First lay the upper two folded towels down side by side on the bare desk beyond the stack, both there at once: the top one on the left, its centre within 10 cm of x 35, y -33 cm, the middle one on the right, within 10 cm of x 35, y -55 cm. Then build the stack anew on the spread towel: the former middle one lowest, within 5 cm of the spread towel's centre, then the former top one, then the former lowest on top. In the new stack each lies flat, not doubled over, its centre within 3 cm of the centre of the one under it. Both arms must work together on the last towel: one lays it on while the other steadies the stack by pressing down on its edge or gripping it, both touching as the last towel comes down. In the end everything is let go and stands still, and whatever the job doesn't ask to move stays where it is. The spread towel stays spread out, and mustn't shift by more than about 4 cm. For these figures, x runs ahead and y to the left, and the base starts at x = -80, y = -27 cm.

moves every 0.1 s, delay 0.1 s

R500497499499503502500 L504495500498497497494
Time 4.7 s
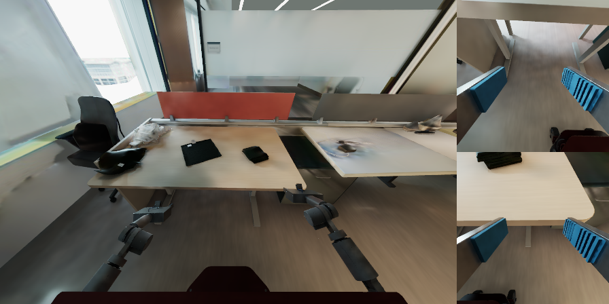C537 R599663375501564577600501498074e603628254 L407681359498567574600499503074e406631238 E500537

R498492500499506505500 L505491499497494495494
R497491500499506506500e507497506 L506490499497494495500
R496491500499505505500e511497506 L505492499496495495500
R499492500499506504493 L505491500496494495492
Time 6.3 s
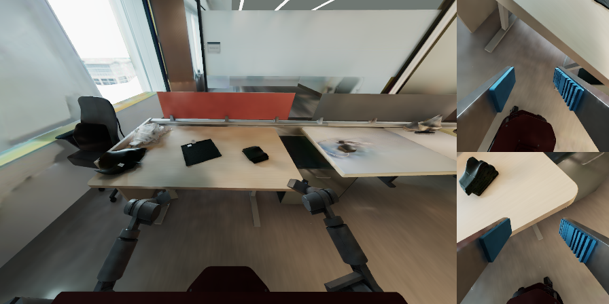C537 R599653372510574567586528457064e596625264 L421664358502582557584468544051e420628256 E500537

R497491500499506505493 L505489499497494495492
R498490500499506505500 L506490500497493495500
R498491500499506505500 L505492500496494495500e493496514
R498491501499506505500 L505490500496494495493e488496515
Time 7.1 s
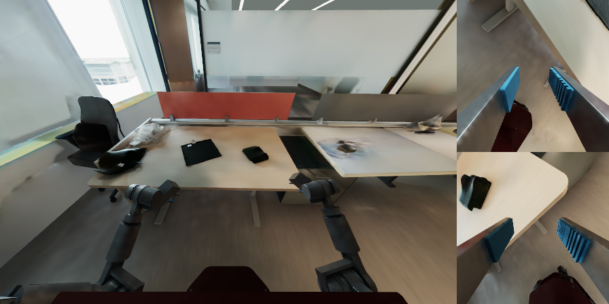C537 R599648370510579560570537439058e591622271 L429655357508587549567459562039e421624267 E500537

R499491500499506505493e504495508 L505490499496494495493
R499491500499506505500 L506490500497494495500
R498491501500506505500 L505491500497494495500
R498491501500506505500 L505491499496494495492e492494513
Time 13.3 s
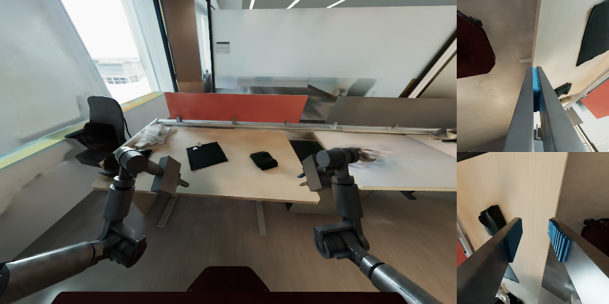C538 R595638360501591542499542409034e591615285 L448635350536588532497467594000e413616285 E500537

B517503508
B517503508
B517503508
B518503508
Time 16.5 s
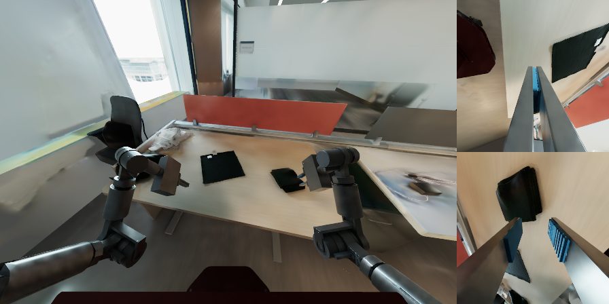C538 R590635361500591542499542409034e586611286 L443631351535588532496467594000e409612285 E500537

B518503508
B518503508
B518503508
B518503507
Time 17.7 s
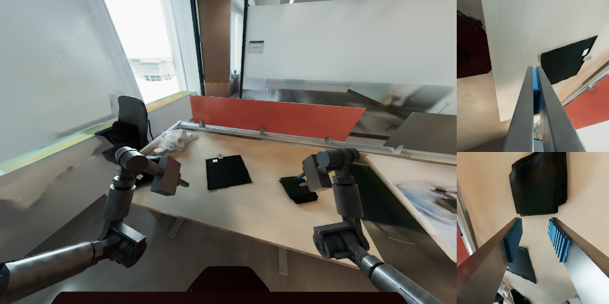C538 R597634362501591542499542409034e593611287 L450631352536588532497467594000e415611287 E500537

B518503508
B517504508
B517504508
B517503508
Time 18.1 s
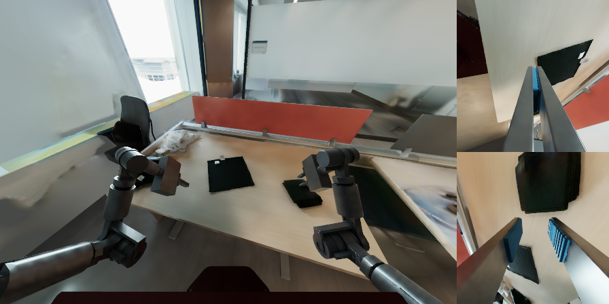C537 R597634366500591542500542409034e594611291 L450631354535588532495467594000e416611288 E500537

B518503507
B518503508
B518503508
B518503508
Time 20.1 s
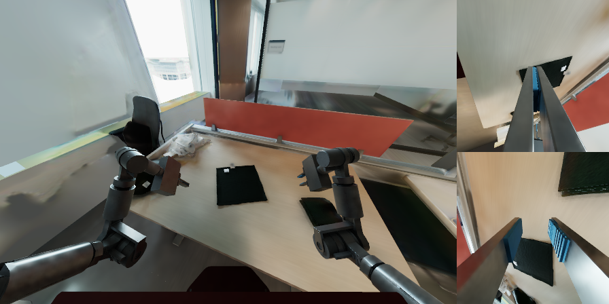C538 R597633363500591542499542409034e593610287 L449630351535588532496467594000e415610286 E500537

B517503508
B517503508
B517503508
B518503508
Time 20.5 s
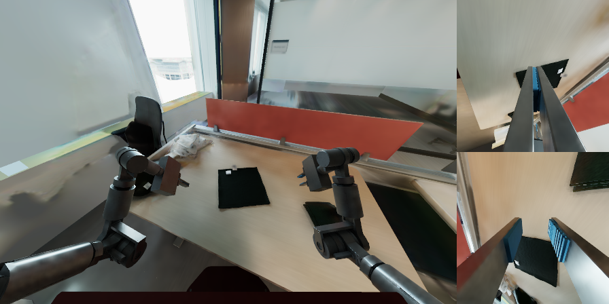C537 R596632367500591542501542409034e593609291 L448629353535588533494467594000e415610287 E500537

B518503508
B518503508
B518503508
B518503508
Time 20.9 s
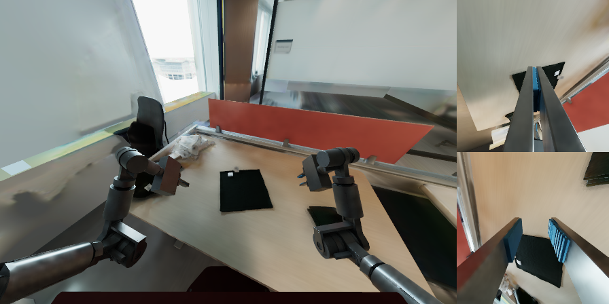C538 R594636362501591542499542409034e589612286 L447632352536588532497467594000e412613287 E500537

B518503508
B518503508
B517503508
B517503508
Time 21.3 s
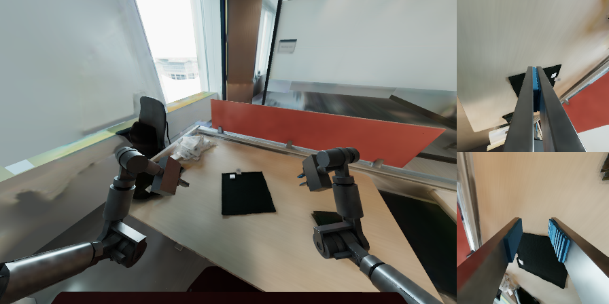C538 R592637359501591542498542409034e587613283 L445634349536588531497467594000e410614284 E500537

B517503508
B518503508
B518503508
B518503508
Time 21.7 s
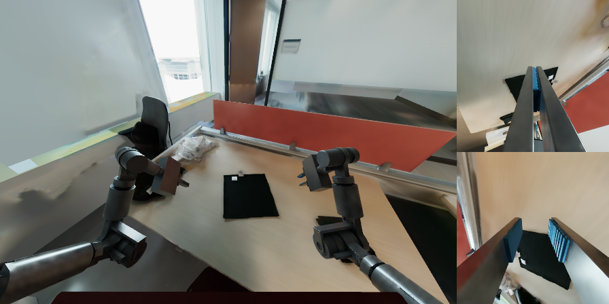C538 R596635362500591542499542409034e592612287 L449632351535588532496467594000e415612286 E500537

B518503508
B513502505
B508501503
hold
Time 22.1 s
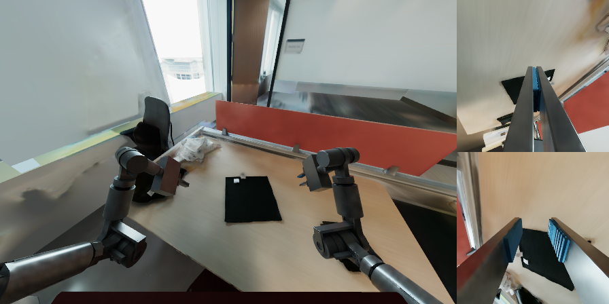C538 R597634363500591542500542409034e593611287 L450631351535588532496467594000e416612285 E500537

hold
hold
hold
E330563
E330563
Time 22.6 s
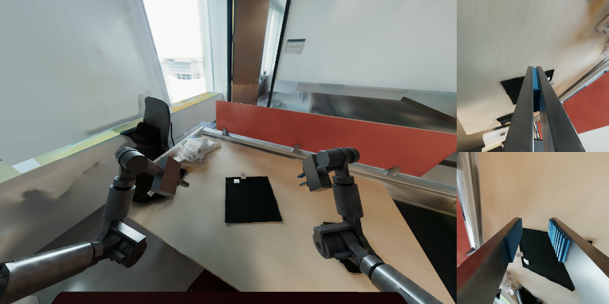C538 R597634362500591542500542409034e593611286 L450631350535588532496467594000e416612285 E492541

E377522
E448502
E489500
hold
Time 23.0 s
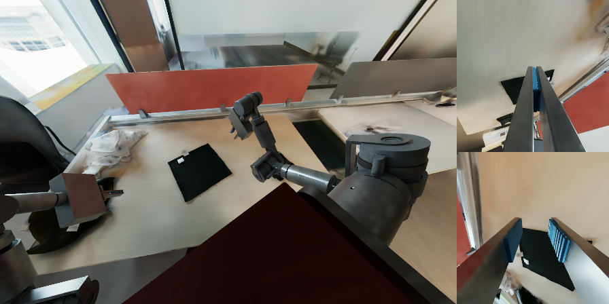C550 R509629391477591535549542424034e547606326 L391626301512588546445467577000e399606228 E466550

hold
R505504499499501500500e505502500
R521514497497504502500e519510500
R541524493495506503500e539519497
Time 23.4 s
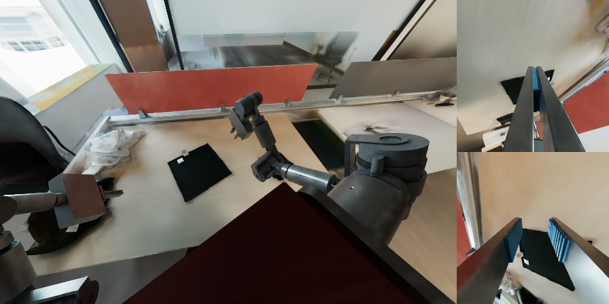C550 R511631391476591535547542422034e553608326 L391626301512588546445467577000e399606227 E466550

R559531487493507503500e558523494
R572531479493508502500e574522489
R580526469494507499500e585516482
R581518459494503497500e590505477
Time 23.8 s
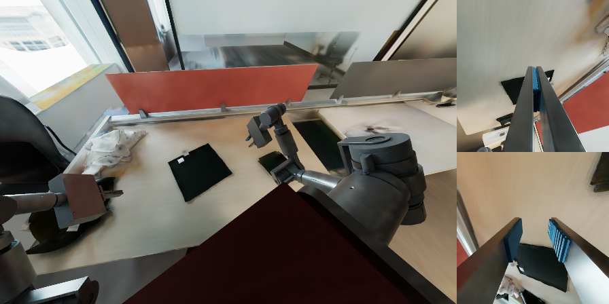C550 R540643382477593528537535414034e580615321 L391626301512588546445467577000e399606227 E466550

R578511451493501494500e589493474
R569503445493498491500e582481475
R558498444493495490500e571473477
R546495449493494491500e557470481
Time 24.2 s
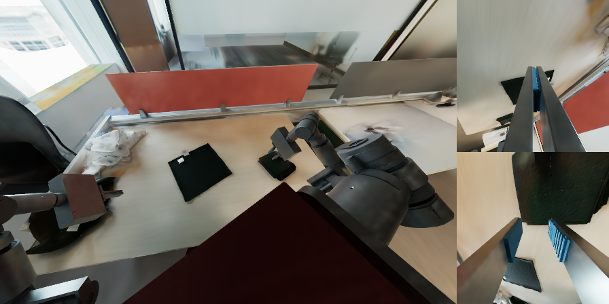C550 R572644356488598517543520412034e615609311 L391626301512588546445467577000e399606228 E466550

R534495459494495492500e540473487
R520497475497496494500e522483493
R507499491499498498500e508493498
hold
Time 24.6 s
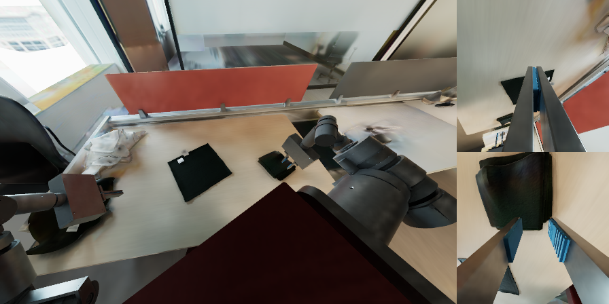C550 R579643347493599512548514413034e626602307 L391626301512588546445467577000e399606227 E466550

hold
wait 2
R499507500e501501497
R498524502e504502487
R500537502e506502481
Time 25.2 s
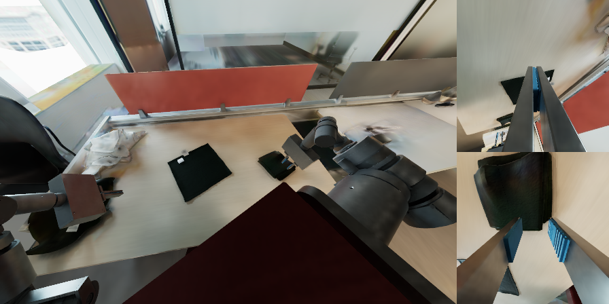C550 R578650348493599513548514413034e628602304 L391626301512588546445467577000e399606227 E466550

R502531499e505502484
R501513498e502501493
R500502500
hold
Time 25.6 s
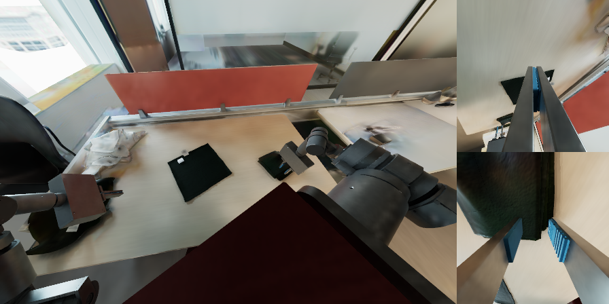C550 R579655348494599512548513413034e629603300 L391626301512588546445467577000e399606227 E466550

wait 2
R500502500
R501504500500499500500
R501505501
R500505501
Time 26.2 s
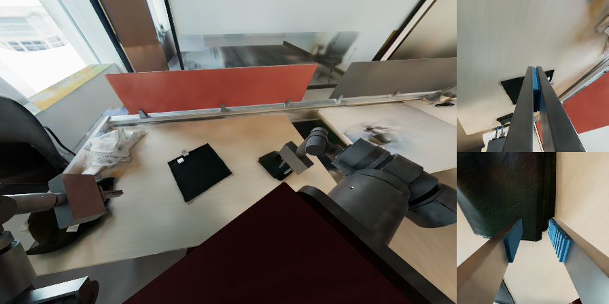C550 R579657348493599512549514414034e629603300 L391626301512588546445467577000e399606227 E466550

R500504501
R501504501
R501504501500499499500
R500505500
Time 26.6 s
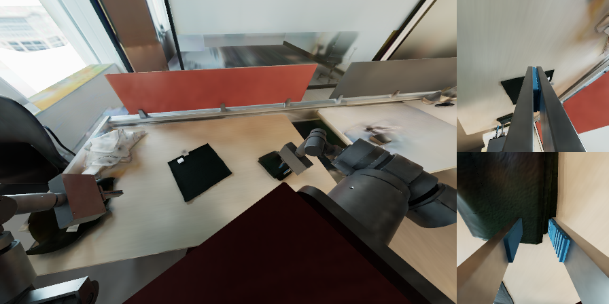C550 R579658349494599512549513414034e629603299 L391626301512588546445467577000e399606227 E466550

R501505500
R501504501
R500504501
R500504500
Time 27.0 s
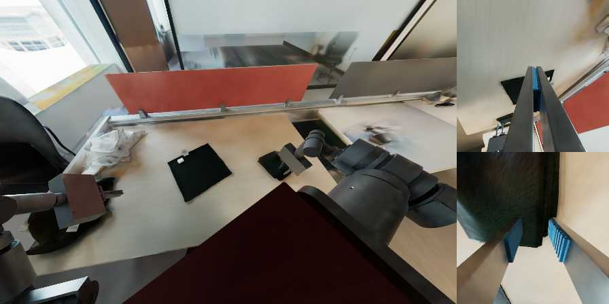C550 R579660349494599512549514414034e629603299 L391626301512588546445467577000e399606227 E466550

R500504500
R500505500
R500505500
R500504500
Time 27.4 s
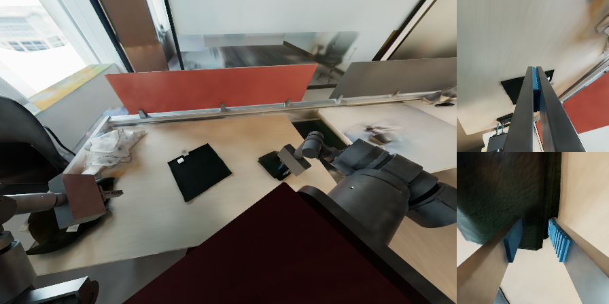C550 R579662349494599512549514414034e628604298 L391626301512588546445467577000e399606227 E466550

R500504500
R500505500
R500505500
R500500500
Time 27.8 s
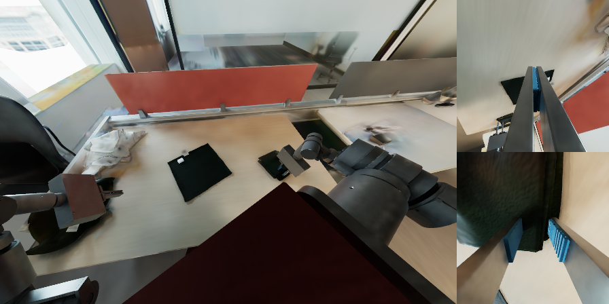C550 R579664349494599512549514414034e628604297 L391626301512588546445467577000e399606227 E466550

R500500500
hold
R500500500
R500498499
R500498499
hold
R500500500500500500466
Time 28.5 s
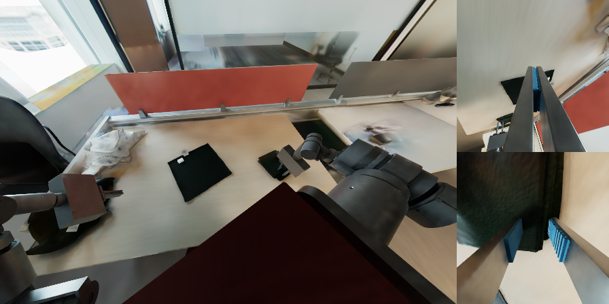C550 R579664349494599512549514414034e628604297 L391626301512588546445467577000e399606227 E466550

R500500500500500500466
R500500500500500500490
R500500500500500500492
R500500500500500500492
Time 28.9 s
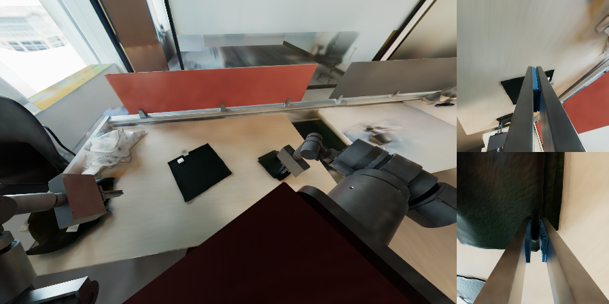C550 R579663349494599513550514414009e628604297 L391626301512588546445467577000e399606227 E466550

R500500500500500500492
R499485502503500502492
R499470503505500504492
R498458508502500510492
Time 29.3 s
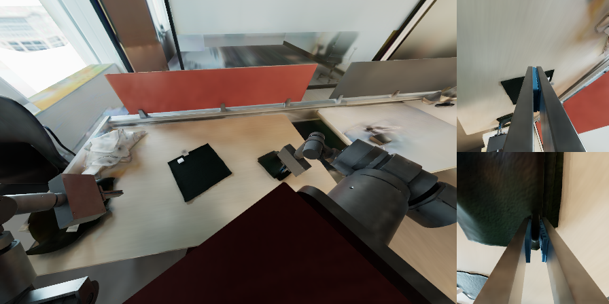C550 R578657349491598516549518415009e630602298 L391626301512588546445467577000e399606227 E466550

R497450512499500515492
R497448519498501517492
R497450523498502517492
R500450529498502517492
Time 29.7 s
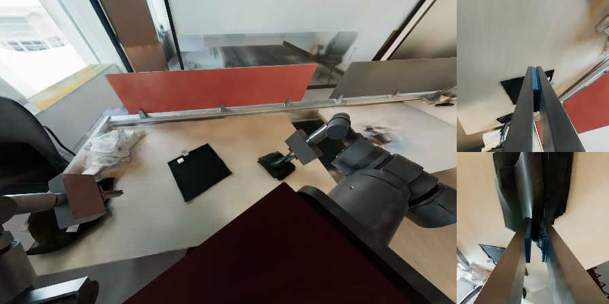C550 R577636357467593513542527413009e634596302 L391626301512588546445467577000e399606227 E466550

R501451531498502517492
R501452531498503517492
R502453532498503517492
R501452529499504517492
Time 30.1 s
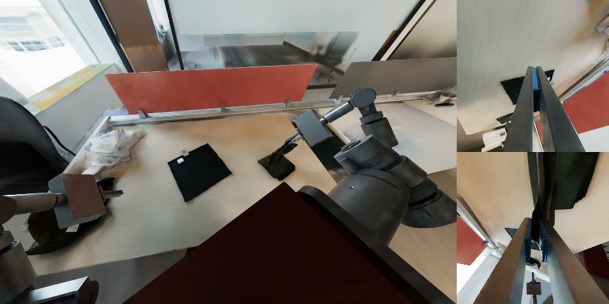C550 R578615370444582512531533411009e635589311 L391626301512588546445467577000e399606227 E466550

R499452525500505517492
R497457520501505516492
R496463517502506515492
R497480509502504508492
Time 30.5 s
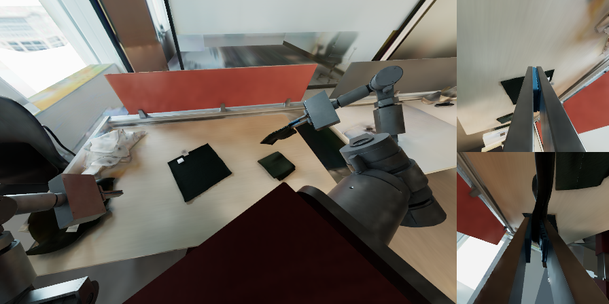C550 R577597379427567517515539409009e634585316 L391626301512588546445467577000e399606227 E466550

R499495502
hold
hold
hold
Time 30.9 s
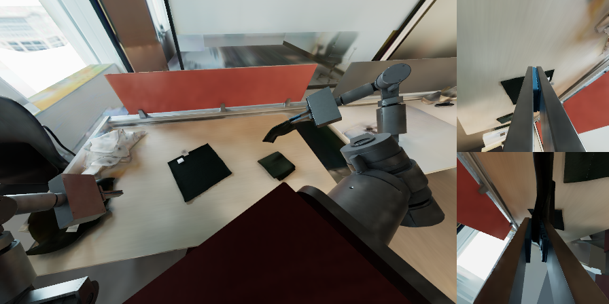C550 R577595380426565519513541410009e634585317 L391626301512588546445467577000e399606227 E466550

hold
R499503505499502501492e498502501
R496511520498507502492e493507505
R491521539497513502492e485513509
R487530554497518502492e478518513
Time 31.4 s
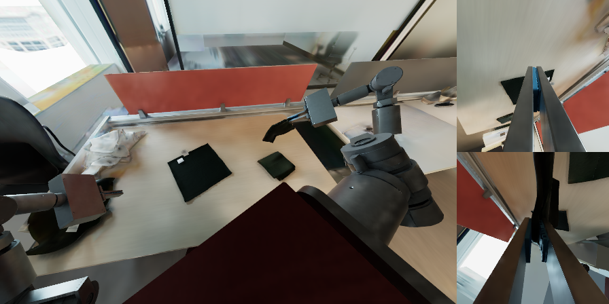C550 R575600389428564525502538408009e630589319 L391626301512588546445467577000e399606227 E466550

R483535562498520502492e472521515
R479538565499520501492e467521517
R475535564502519499492e464519518
R472529559504516498492e463516517
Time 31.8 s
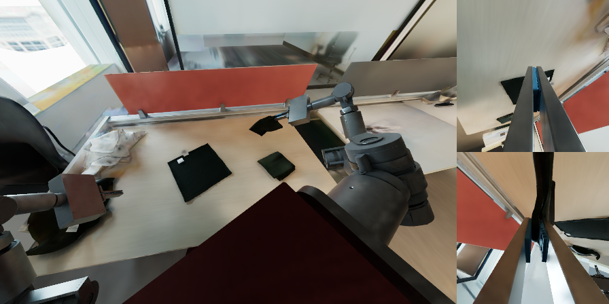C550 R567616417438564546473537411009e618596326 L391626301512588546445467577000e399606227 E466550

R471521551506513498492e465512516
R472512542507509497492e469509513
R476505530506506497492e475505510
R484501517504503499492e485503505
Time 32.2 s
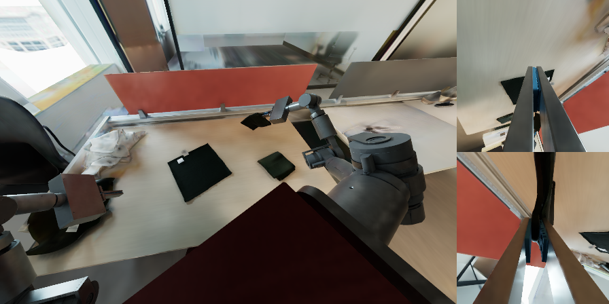C550 R555623435449562560462546420009e605601331 L391626301512588546445467577000e399606227 E466550

R494501506e495501502
hold
hold
hold
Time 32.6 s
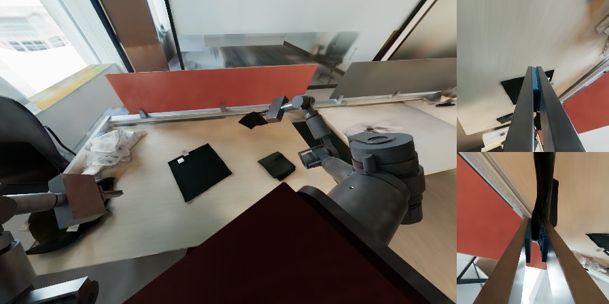C550 R554623437449561561461546420009e603601332 L391626301512588546445467577000e399606227 E466550

hold
R498504496
R497508492499500499492
R498511491499500498492
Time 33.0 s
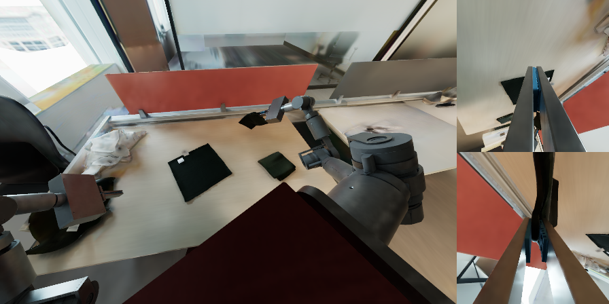C550 R554624436450561561461547420009e603602331 L391626301512588546445467577000e399606227 E466550

R497511491
R497511491499500498492
R496510491
R497508492499499499492
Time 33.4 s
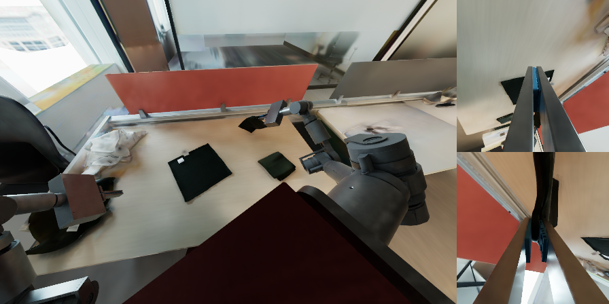C550 R552629431451563560463547420009e604604328 L391626301512588546445467577000e399606227 E466550

R495506491499499498492
R493503490499499497492
R493503489498499496492
R493503488498499496492
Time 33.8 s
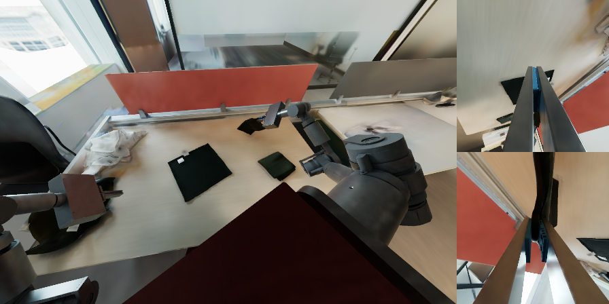C550 R549630427453567558466547419009e603605327 L391626301512588546445467577000e399606227 E466550

R492503488499499496492
R492503489498499496492
R493503489498498496492
R494502491499499497492
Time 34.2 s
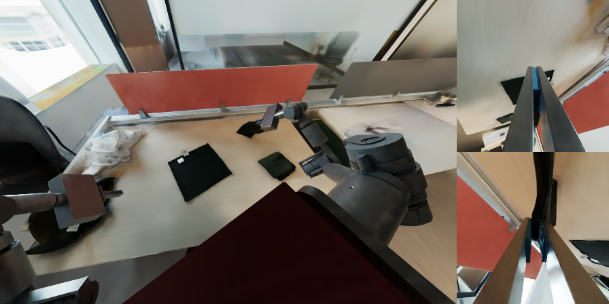C550 R546631423456571555470547417009e603606327 L391626301512588546445467577000e399606227 E466550

R494503491499499497492
R492505490498499497492
R492505490498499497492
R492505490498499496492
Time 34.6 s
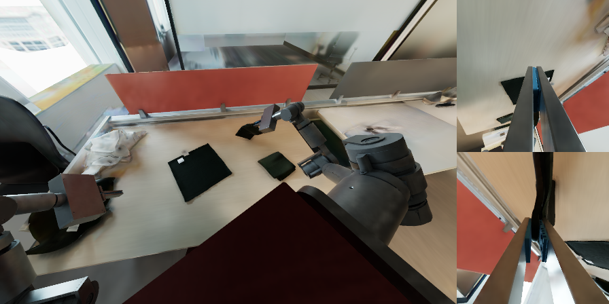C550 R543633419458574553473546415009e601606328 L391626301512588546445467577000e399606227 E466550

R492505491498499496492
R491505491499499496492
R491505490499499496492
R493505491498499497492
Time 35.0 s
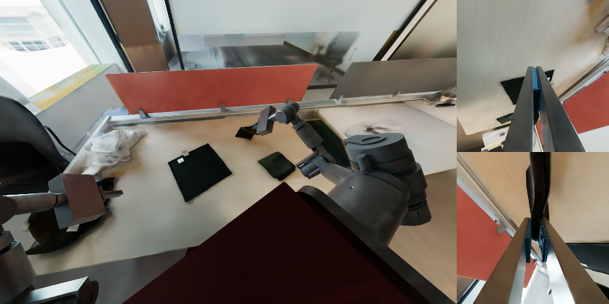C550 R539635414462577551477546414009e599606328 L391626301512588546445467577000e399606227 E466550

R494506493498499497492
R493507492498499496492
R492508492498499495492
R492508492498499495492
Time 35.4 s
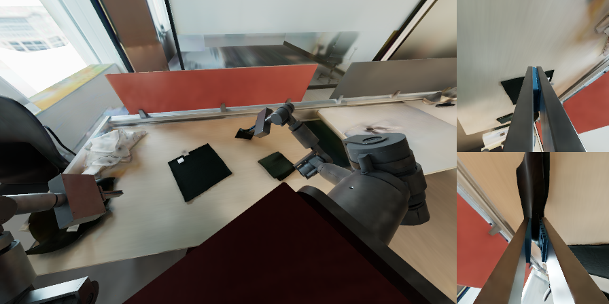C550 R536638411466581548481544412009e596607329 L391626301512588546445467577000e399606227 E466550

R492508492498500496492
R492508492498500496492
R492508491498499496492
R494506494499499497492
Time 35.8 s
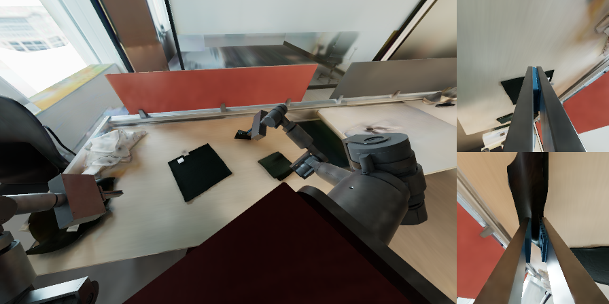C550 R533641407471584545485542411009e592607330 L391626301512588546445467577000e399606227 E466550

R495507495499499497492
R494509494498499496492
R493510493498500495492
R493510493498500495492
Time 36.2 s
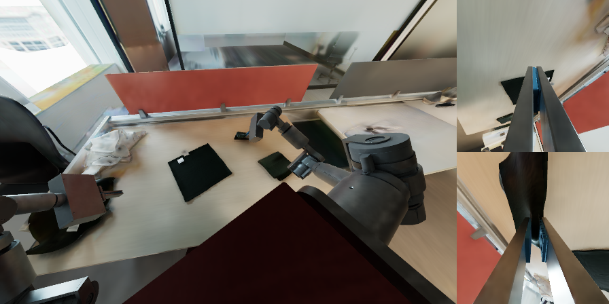C550 R530645405476587543488541410009e589607331 L391626301512588546445467577000e399606227 E466550

R494511493497499496492
R494511494498499496492
R493510494498499495492
R496506496498500497492
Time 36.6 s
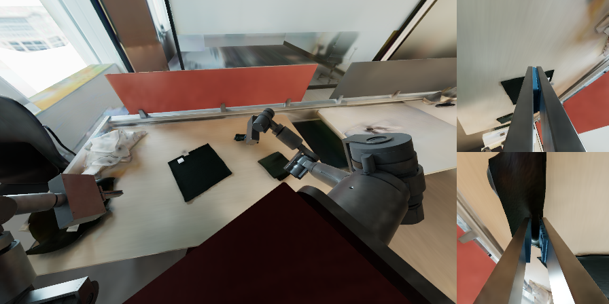C550 R528650402482590539492539408009e585607332 L391626301512588546445467577000e399606227 E466550

R497506497499500498492
R497511495499500496492
R496512495498500495492
R496512495498500496492
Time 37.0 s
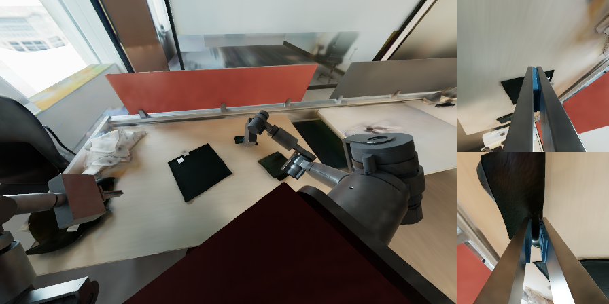C550 R526654400486592537494537407009e581607332 L391626301512588546445467577000e399606227 E466550

R495512495498500496492
R496513495498499495492
R496512495498499495492
R497508497498500497492
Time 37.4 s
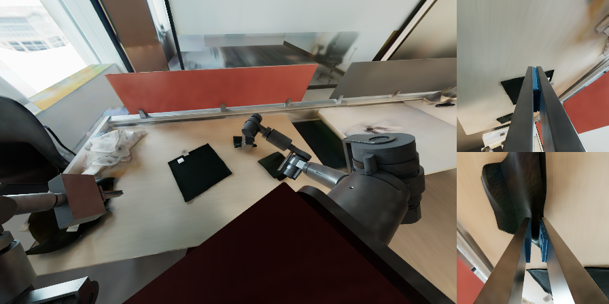C550 R524659398493594534497534406009e576607332 L391626301512588546445467577000e399606227 E466550

R498508498498500498492
R499512497497500498492
R498513496497500498492
R498513497497500497492
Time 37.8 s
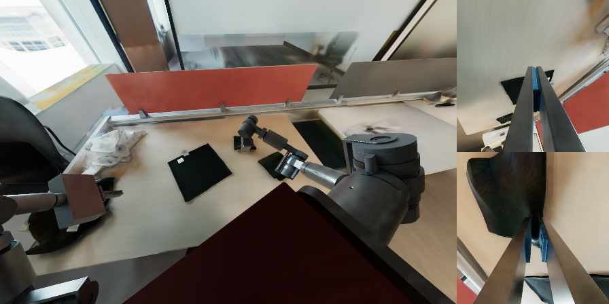C550 R524664397496595531498530405009e573607333 L391626301512588546445467577000e399606227 E466550

R498514497497500497492
R498513497497500498492
R499513497497499498492
R499510497
